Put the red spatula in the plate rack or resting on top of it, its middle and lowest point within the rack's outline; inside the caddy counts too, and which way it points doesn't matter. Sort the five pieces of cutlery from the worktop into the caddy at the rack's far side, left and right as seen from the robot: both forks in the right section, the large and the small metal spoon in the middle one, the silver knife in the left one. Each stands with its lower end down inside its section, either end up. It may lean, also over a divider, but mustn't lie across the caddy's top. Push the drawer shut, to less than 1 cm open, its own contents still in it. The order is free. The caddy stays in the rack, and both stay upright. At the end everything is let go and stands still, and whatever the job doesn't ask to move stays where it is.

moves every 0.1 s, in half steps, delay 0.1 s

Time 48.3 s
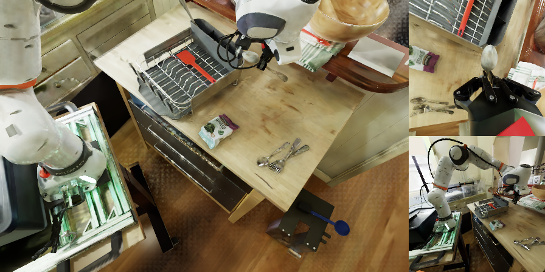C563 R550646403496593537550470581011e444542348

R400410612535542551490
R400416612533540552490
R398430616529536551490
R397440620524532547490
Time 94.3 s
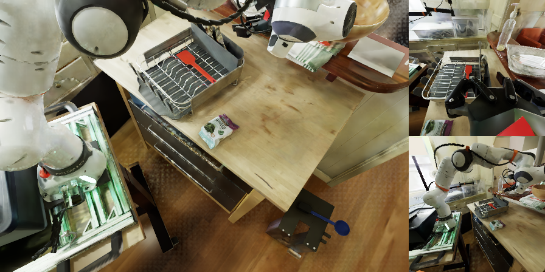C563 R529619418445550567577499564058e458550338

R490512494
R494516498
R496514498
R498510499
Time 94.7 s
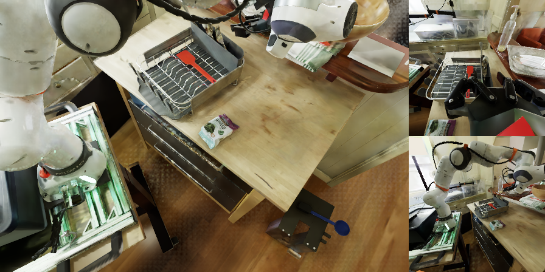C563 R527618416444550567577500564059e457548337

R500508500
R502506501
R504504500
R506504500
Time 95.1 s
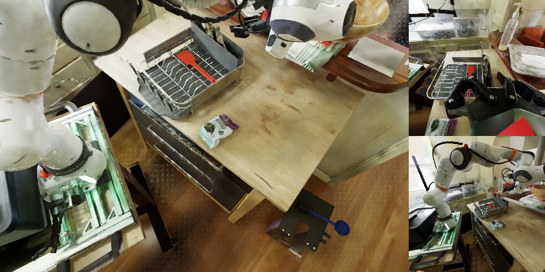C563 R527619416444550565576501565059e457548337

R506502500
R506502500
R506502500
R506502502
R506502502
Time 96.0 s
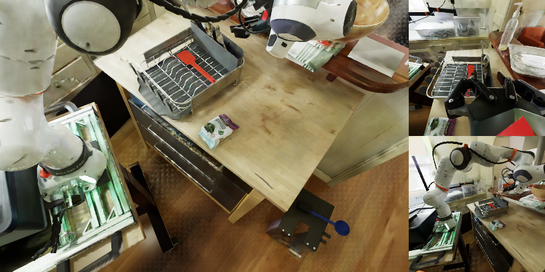C563 R527619416444551565576500565059e457548337

R502502501
hold
hold
hold
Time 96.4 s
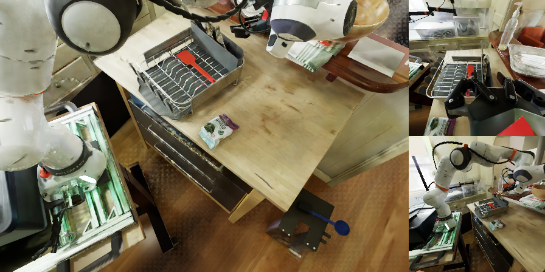C563 R527619416444551565576500565059e457548337

hold
hold
hold
hold
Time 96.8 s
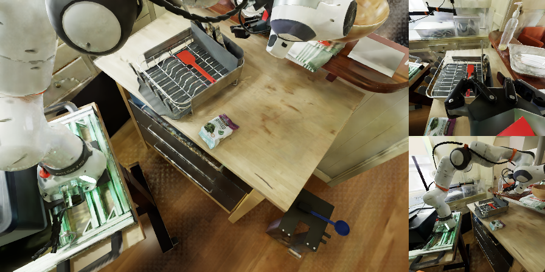C563 R527619416444551565576500565059e457548337

done
